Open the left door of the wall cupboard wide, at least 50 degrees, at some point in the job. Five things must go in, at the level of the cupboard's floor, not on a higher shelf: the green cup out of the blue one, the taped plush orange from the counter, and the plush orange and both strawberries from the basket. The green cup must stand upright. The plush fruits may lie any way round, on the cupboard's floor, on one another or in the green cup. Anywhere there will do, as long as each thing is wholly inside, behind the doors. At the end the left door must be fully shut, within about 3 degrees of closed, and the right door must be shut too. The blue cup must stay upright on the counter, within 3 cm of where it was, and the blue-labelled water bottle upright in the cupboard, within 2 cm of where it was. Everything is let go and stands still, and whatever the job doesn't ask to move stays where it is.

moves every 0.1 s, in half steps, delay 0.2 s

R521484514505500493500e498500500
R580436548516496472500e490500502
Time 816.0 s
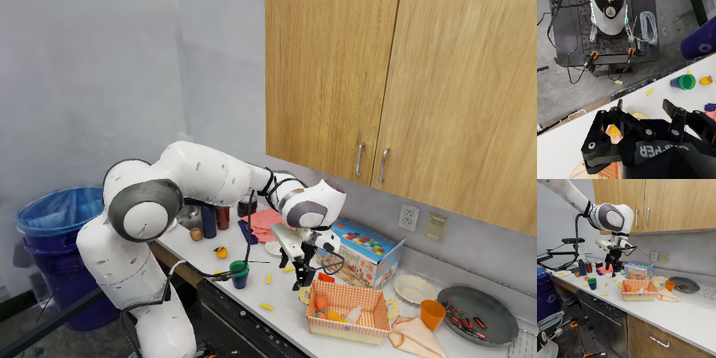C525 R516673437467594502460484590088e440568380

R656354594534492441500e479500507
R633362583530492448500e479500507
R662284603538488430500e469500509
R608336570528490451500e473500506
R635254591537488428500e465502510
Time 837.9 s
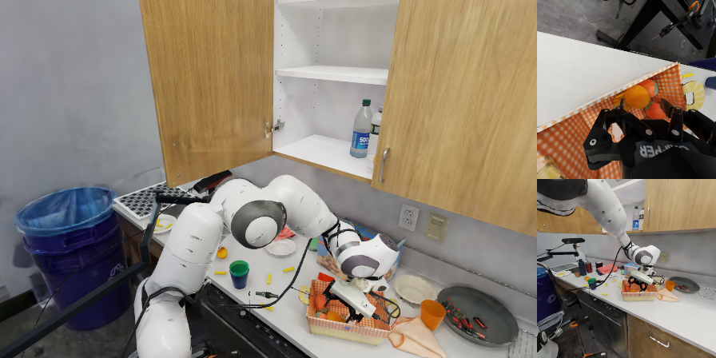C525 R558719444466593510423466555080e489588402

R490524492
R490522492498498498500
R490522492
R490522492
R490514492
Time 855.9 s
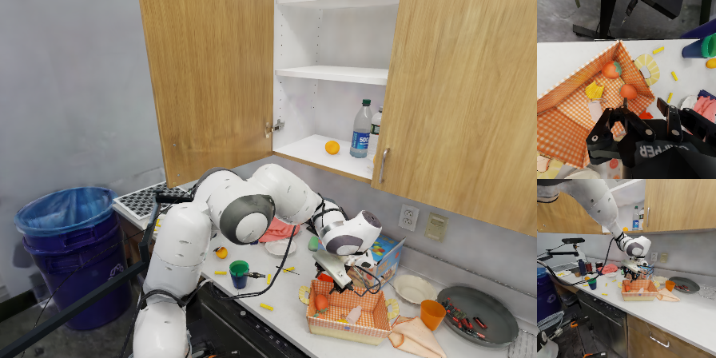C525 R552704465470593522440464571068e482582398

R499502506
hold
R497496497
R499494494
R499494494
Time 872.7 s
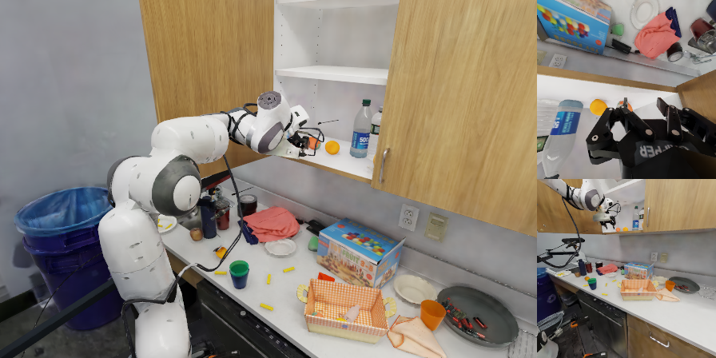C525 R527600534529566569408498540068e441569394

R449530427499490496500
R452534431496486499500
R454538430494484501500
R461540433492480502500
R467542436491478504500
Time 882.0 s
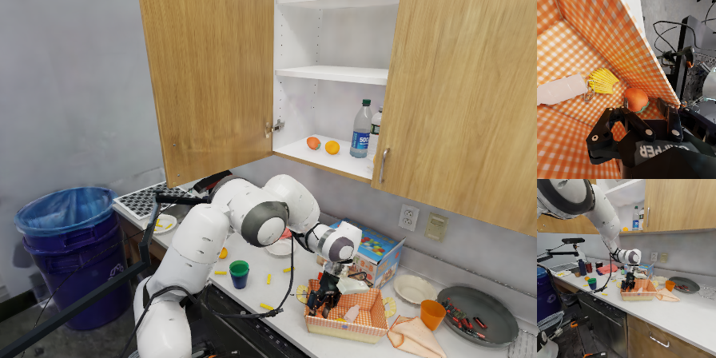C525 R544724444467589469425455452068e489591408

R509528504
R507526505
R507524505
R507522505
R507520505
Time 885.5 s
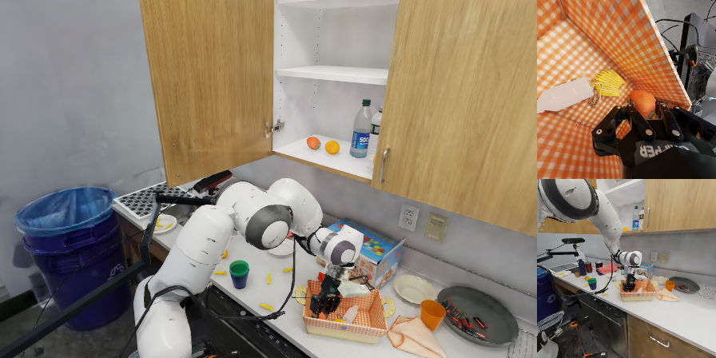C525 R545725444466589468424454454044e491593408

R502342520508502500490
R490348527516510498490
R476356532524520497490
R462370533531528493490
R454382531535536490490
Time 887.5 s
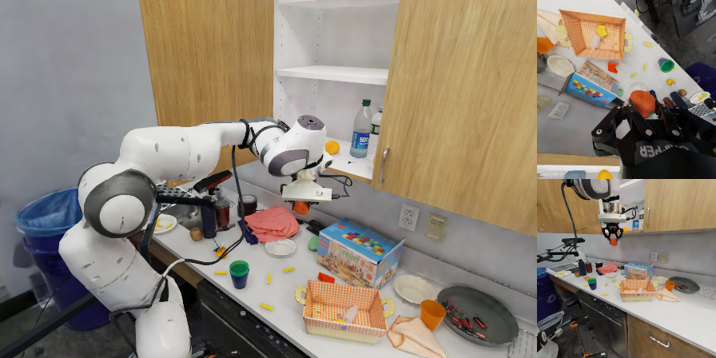C525 R528627475503591541401497514044e427569381

R500386613536540486490
R509382615536540488490
R515382615538538487490
R529396604532536489490
R544412595528532490490
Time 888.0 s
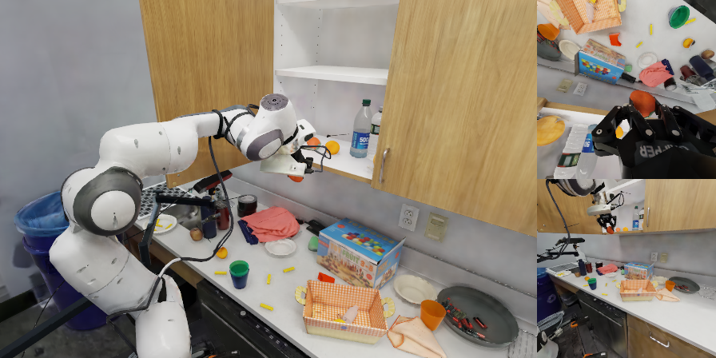C525 R526606496525579555408503539044e421570381

R560430585523528491490
R573444582519524492490
R591460578517518494490
R602472574516514497490
R611488566512508499490
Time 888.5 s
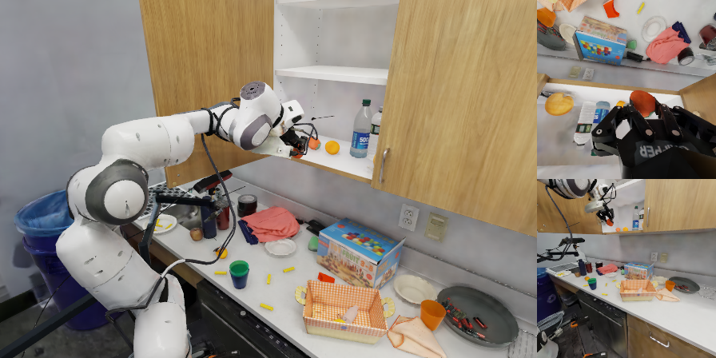C525 R529592512542568560417503555044e423570387

R615500558511504502490
R616506554509502502490
R612508551509500502490
R587502542509500502490
R574506539509500502490
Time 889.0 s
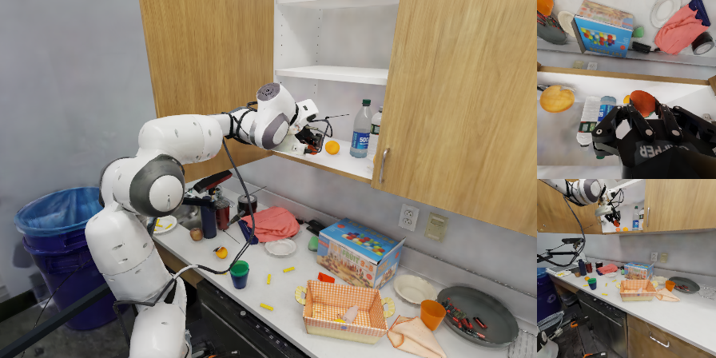C525 R544593520546566559420503559044e438569394

R561508534509500502490
R554510531509502502490
R547508526508502500490
R542508523508502500490
R535508521508500500490
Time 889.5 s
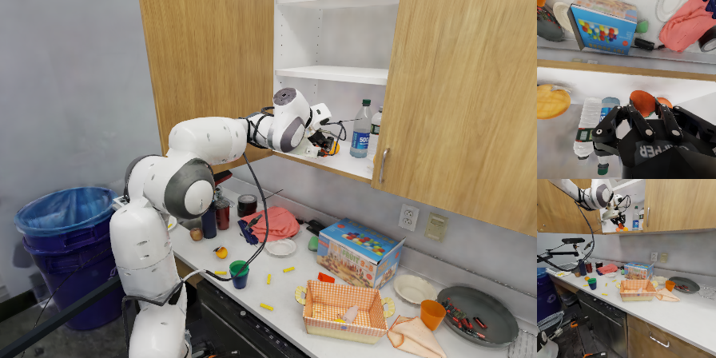C525 R554597525546566559419502559044e450570396

R531508520508500500490
R531508518506500501490
R529508518506502501490
R529508518509502502490
R527506521509500502490
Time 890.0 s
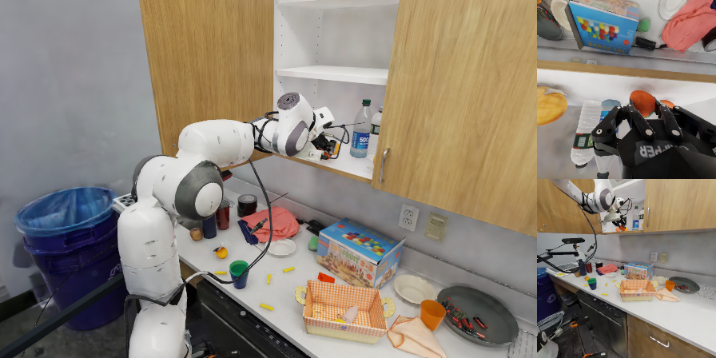C525 R556600527546566559419503559044e454571397

R524502517508500500490
R524498515506500501490
R521496514506500501490
R520496514507500503490
R520496514507500503490
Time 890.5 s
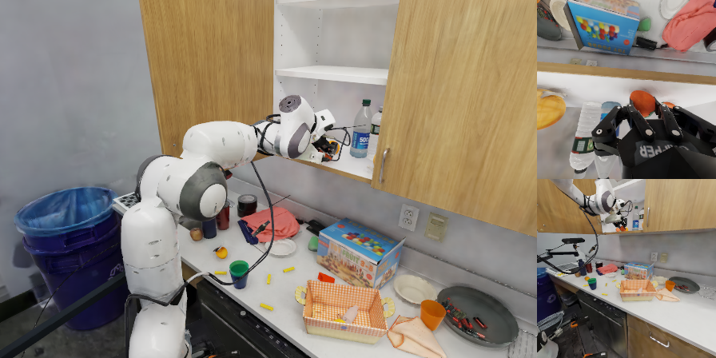C525 R558602528546566560419503559044e456572398

R518496515507500503490
R517496513506500501490
R514498509
R507498505
hold
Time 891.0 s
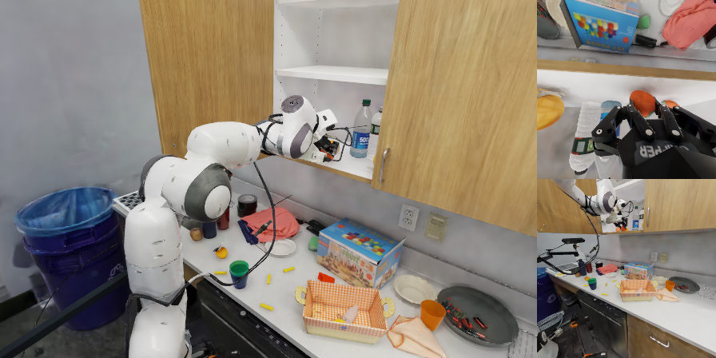C525 R559601529545565561419501559044e458572398

R499498496
R497498495
R499500494
R499500494
R499500494
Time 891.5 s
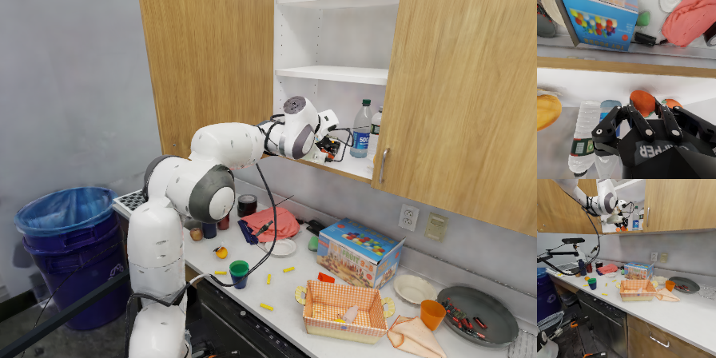C525 R560601530545564562419500559044e459573398

R499500494
R499500494
R499500494
R497500495
R497500495
R497500495
R497502495
R497504497
R497506497
R500504498
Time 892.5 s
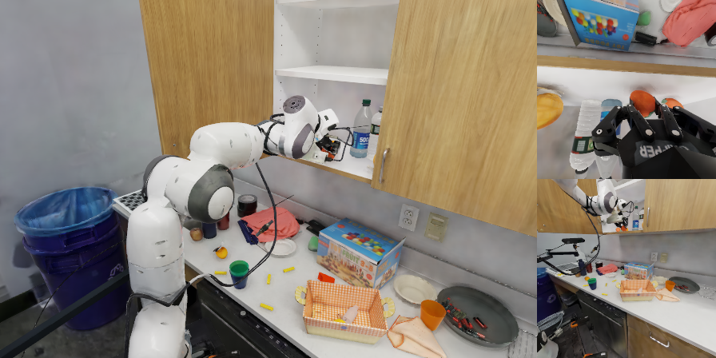C525 R560601530546564562419500559044e459572398

hold
hold
hold
R500498500500500502524
R500498500500500502524
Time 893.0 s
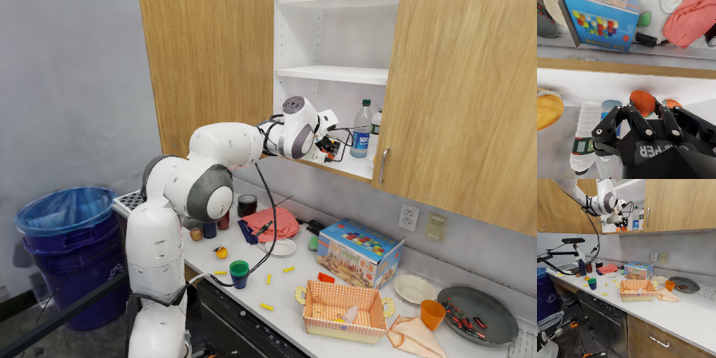C525 R560601529546564561420501559044e458572398

R486482485500500500524
R473466471500500500517
R457454454
R444450441
R435458430
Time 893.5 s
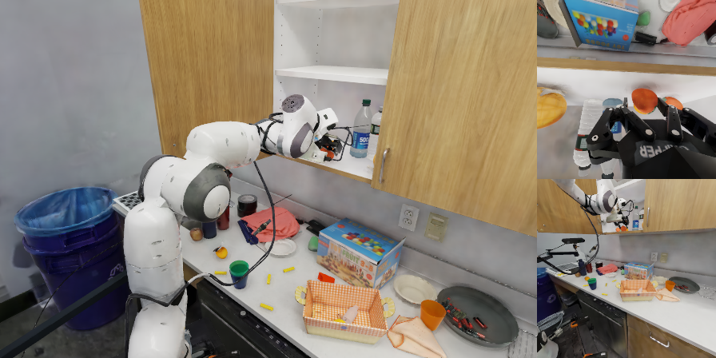C525 R559599528546564562420499560068e455572397

R434468423
R433482419
R433492419
R430504423498492498500
R425512429498488500500
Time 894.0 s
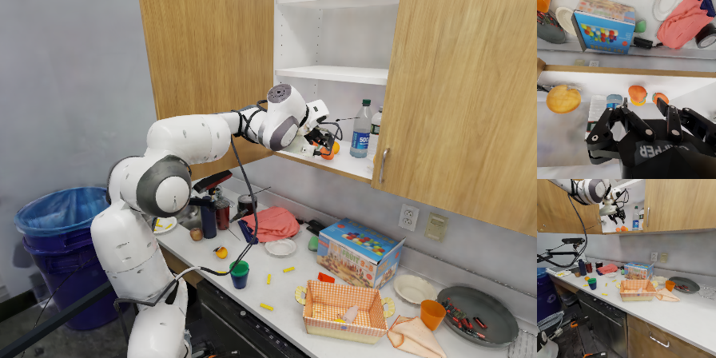C525 R549591516546564561421499561068e438569394

R425532441500480500520
R428548450500472500520
R433564468500464498519
R440574478500460498505
R445580494500458500500
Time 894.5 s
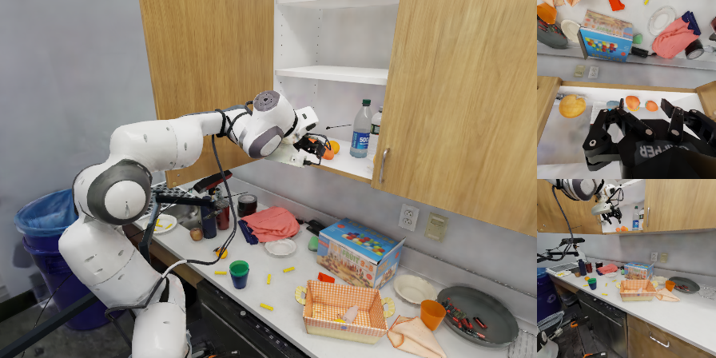C525 R538595504542565564417500555085e423570387

R451582503500456500500
R455582510502454500500
R456582516502452500500
R460584521502452500500
R463584527502452500500
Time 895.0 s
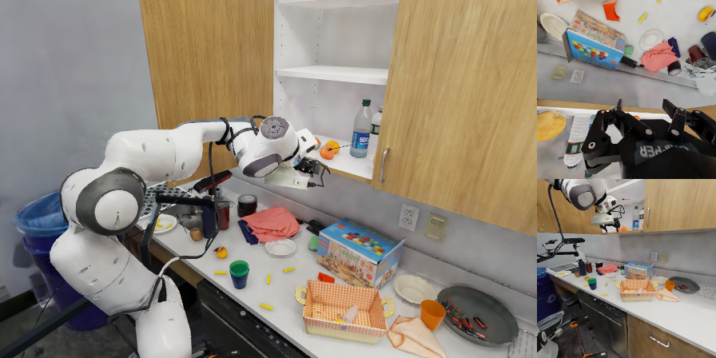C525 R530612500527566570406501535088e422570380

R464586531502450500500
R464586533502450500500
R466584532504450499500
R466584532504452501500
R466584532504452501500
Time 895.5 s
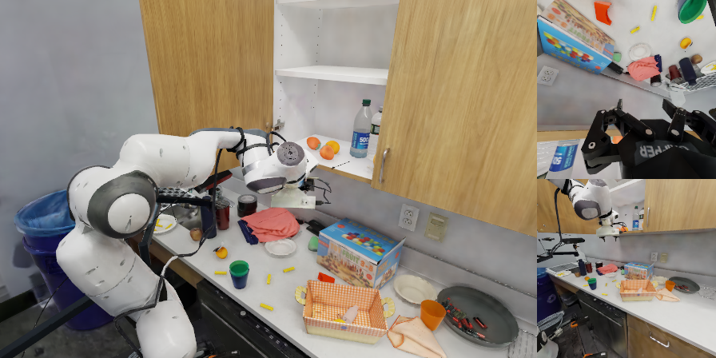C525 R523629500507567574400501509088e428569379

R467584534504452501500
R469584534504452499500
R469584534506452499500
R469584536506454501500
R471582537506454501500
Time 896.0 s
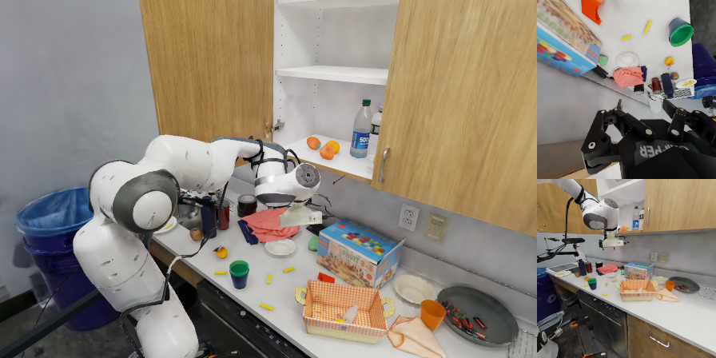C525 R518646500487569572402501482088e437568383

R472580539506454501500
R474578541508452500500
R473578545508454500500
R473580545506454501500
R470580548506456501500
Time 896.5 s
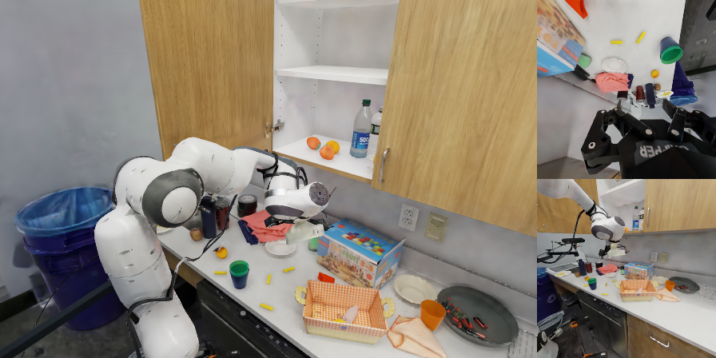C525 R511662501469569566409500458088e446569389

R466580549504456499500
R462580551504456499500
R459580554503458497500
R453578557503460497500
R450576560503460497500
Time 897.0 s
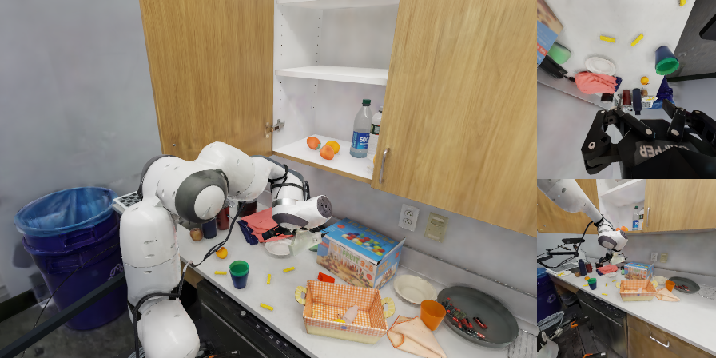C525 R504677504455568558421499439088e457572398

R446572563502462500500
R445570565504464499500
R443566566504468499500
R441566568504470499500
R441564568503472497500
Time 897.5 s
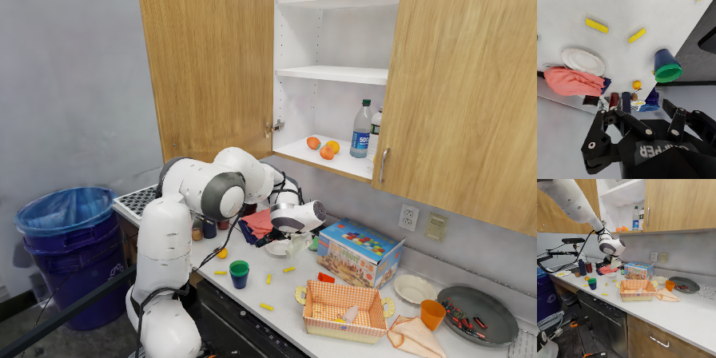C525 R494689511445568548433499425088e465577407

R440564573503472497500
R439562575505474497500
R439562575505476497500
R439564575505476497500
R436564573503476497500
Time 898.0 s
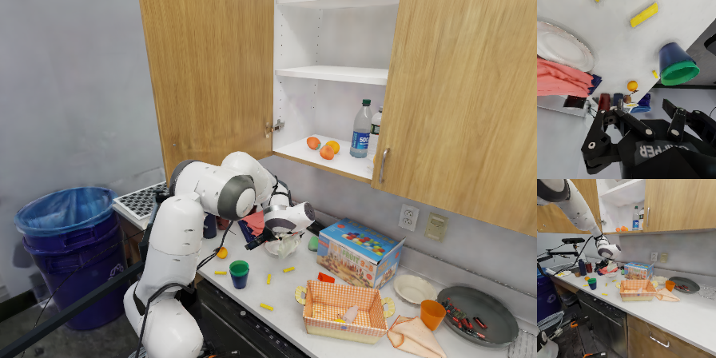C525 R483699520439568541443498418088e469582415

R436564573503476497500
R437564575505476497500
R454552561505482497500
R459548556504484499500
R462544551504484499500
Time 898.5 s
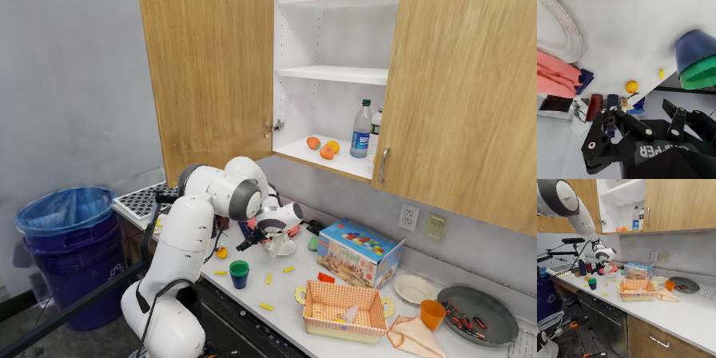C525 R472707529435568534452498412088e471588423

R464542549504484499500
R467538544504486499500
R468536542503488497500
R471534537503488497500
R473532535503490497500
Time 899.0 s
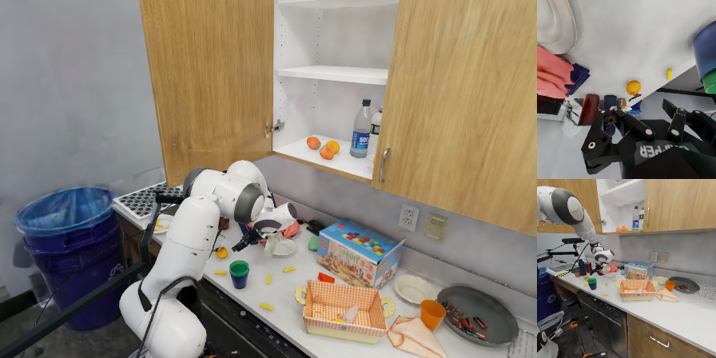C525 R466712535433568531457498410088e473593429

R475530534502490500500
R474530532502490500500
R474532532502490500500
R474532532502490500500
R477528528502492500500
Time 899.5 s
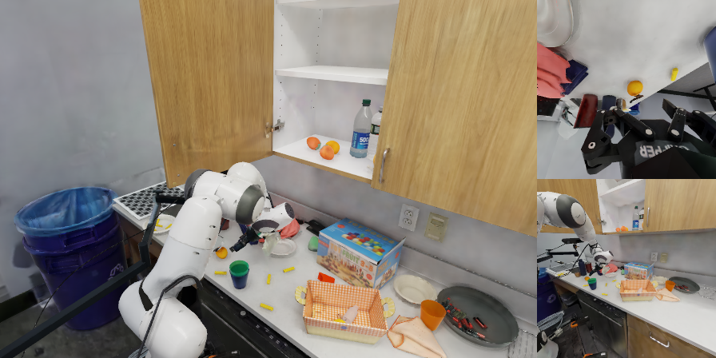C525 R463714537433568529460499409088e473595431

R481524525502492500500
R484522522502494500500
R486520520502494498500
R486520520502494498500
R486520520502494498500
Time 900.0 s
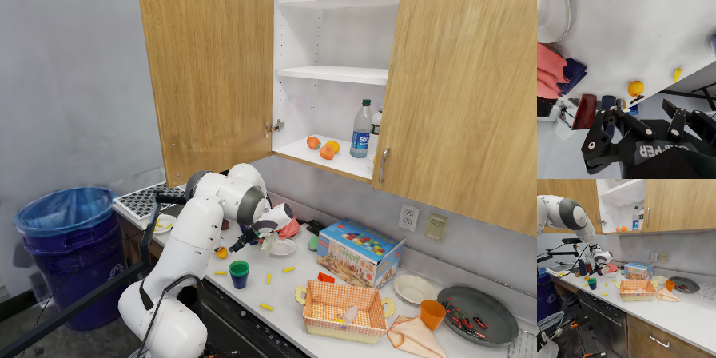C525 R462715539432568528461499408088e473597433

R488518519
R491516514
R497510507
hold
R503496497
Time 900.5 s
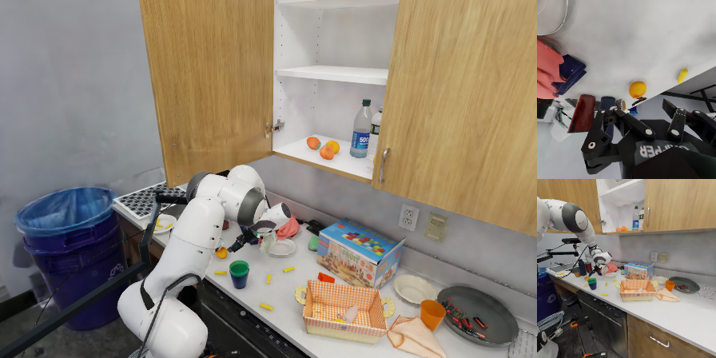C525 R460718541432568527463500407088e473599435

R503494497
R503494495
R503496493
R503496493
R501496494
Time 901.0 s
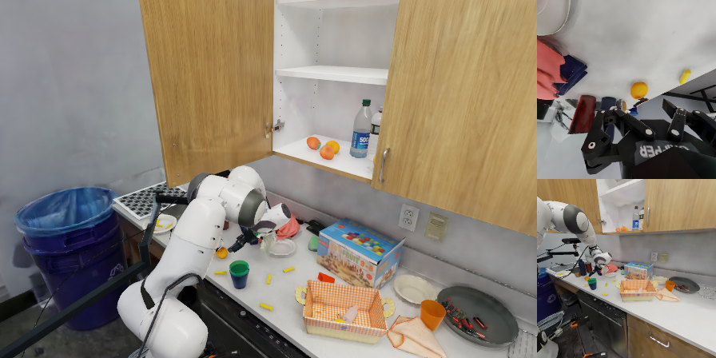C525 R460718542432568527463500407088e473600435

R501496494
R501496494
R501496494
R499496494
R499496494
R496498493
R496500493
R496500493
R497500497
hold
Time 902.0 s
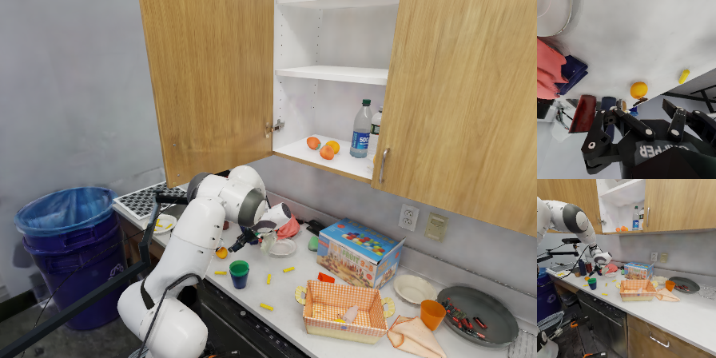C525 R460718541432569527463500407088e473599435

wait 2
R489514505
R477526509
R462542515
R452556523
R461552527
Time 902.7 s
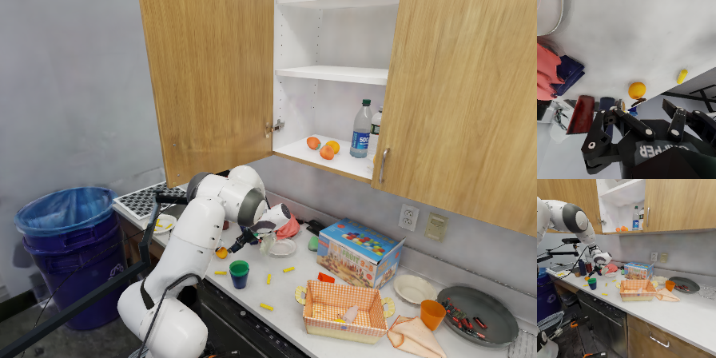C525 R459718540432568526464499407088e473599435

R462552531
R466548532
R469544536
R477534536
R480532537504504501500
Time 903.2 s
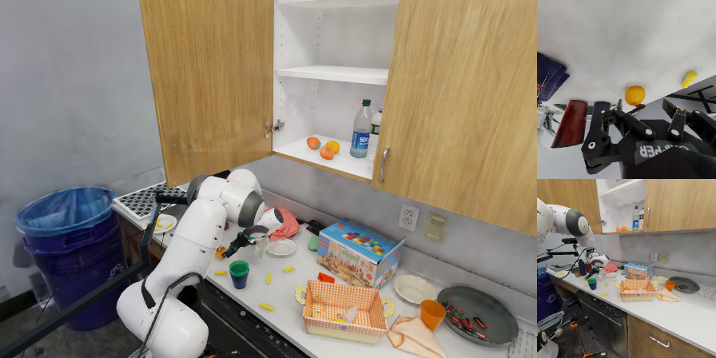C525 R452725541432569524465499406088e473602438

R482528539505504503500
R482528539505506503500
R482528539505506503500
R482528539505506503500
R484526540505506503500
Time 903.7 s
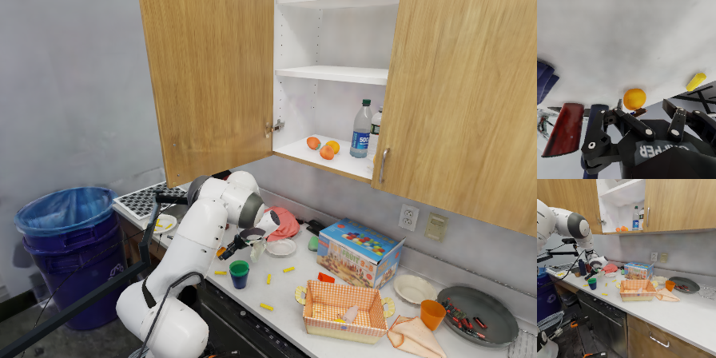C525 R449729541432569524466498406088e472604440

R484524540505506503500
R486524540504506501500
R488520538504506501500
R492518537505506503500
R493514534505506503500
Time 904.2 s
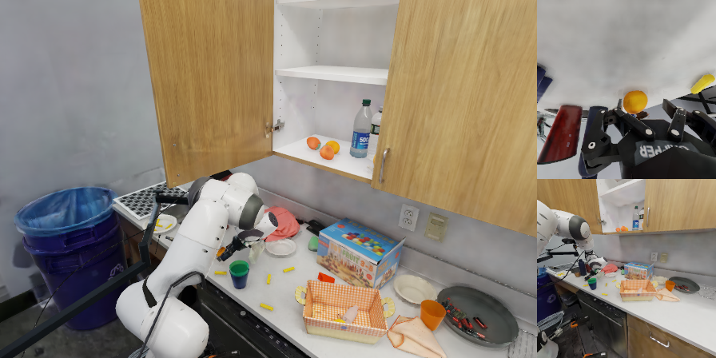C525 R447731542432569523466498406088e472606441

R495514534505506503500
R495514534505506503500
R495514534505506503500
R494514528504506501500
R494512520
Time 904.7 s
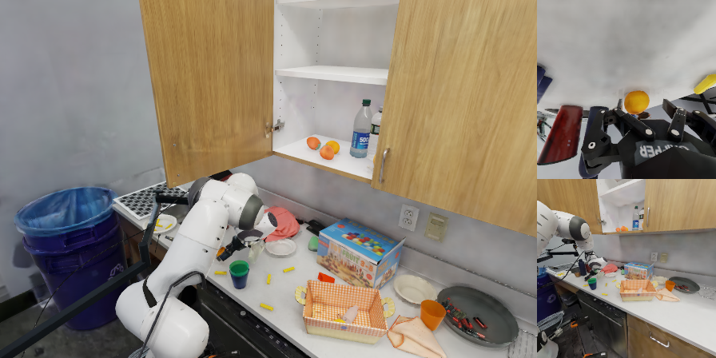C525 R446731543432569524465499406088e472606441

R496506511
R499500504
R502494500
R503494497
R501496496
